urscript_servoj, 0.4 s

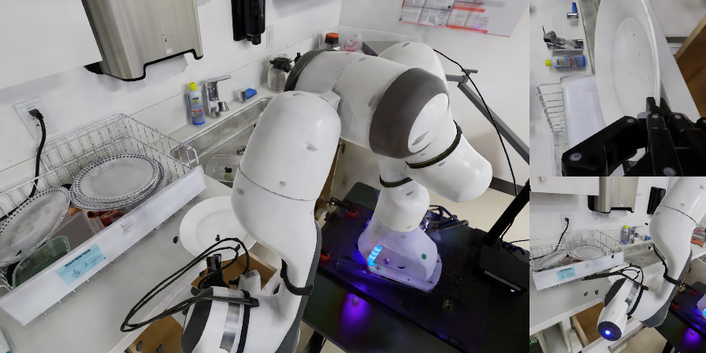R joints 67 39 6 -115 -58 92 68, 333 336 54, 63 -71 -33, -22 25 -94, 4. Camera -15 604 686, 45 -62 -64, -81 -59 0
servoj([1.1632, 0.6748, 0.1026, -2.0007, -1.0158, 1.6053, 1.1789])
rq_move(242)

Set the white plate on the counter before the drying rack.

servoj([1.1800, 0.7277, 0.1125, -1.9219, -1.1152, 1.6466, 1.1323])
rq_move(255)
